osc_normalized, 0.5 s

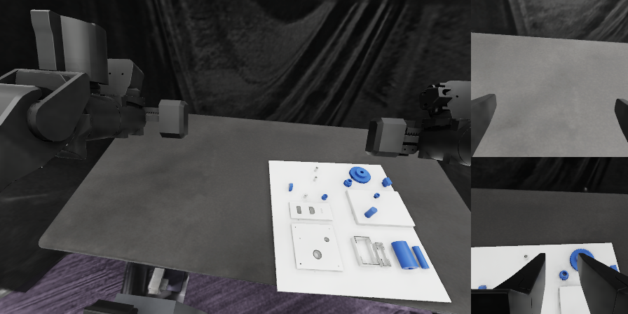R 355 -249 277, 76 1 -65, 1 -100 0, 23. L 352 241 290, 79 -2 -62, -1 -100 2, 86. Camera 43 40 553, 64 7 -77, 10 -99 0

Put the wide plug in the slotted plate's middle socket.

[0.200, 0.350, -0.465, 0.081, 0.432, 0.079, 0.44, 0.000, 0.000, 0.000, 0.000, 0.000, 0.000, -1.00]
